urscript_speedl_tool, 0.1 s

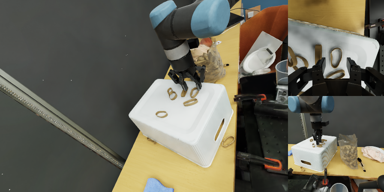R 8 379 441, 0 100 0, 87 0 -49, 44. Camera 577, -31 57 76, 88 48 0

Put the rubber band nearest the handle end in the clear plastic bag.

speedl(in_tool([0.000, -0.002, 0.044, 0.03, 0.01, 0.00]), a=5)
rq_move(138)
